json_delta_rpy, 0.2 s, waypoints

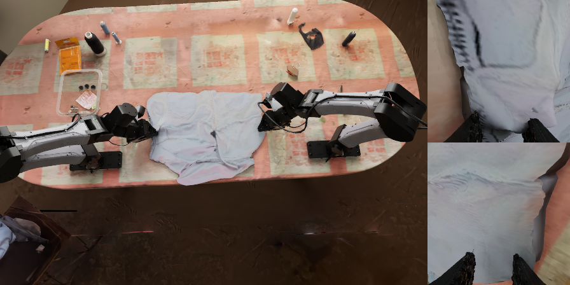R 93 -194 35, -17 56 -81, 18 -79 -58, 30. L 92 237 39, 9 -58 -81, 8 -81 58, 29. Camera -209 4 1010, 25 0 -97, -5 -100 -1

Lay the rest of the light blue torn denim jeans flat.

{"right": {"position": {"x": 15.2, "y": -12.4, "z": 9.2}, "rotation": {"roll": -3.4, "pitch": -2.0, "yaw": -5.2}}, "left": {"position": {"x": -8.3, "y": 17.2, "z": 3.7}, "rotation": {"roll": 3.7, "pitch": 2.3, "yaw": 0.0}, "grip": 0.32}}
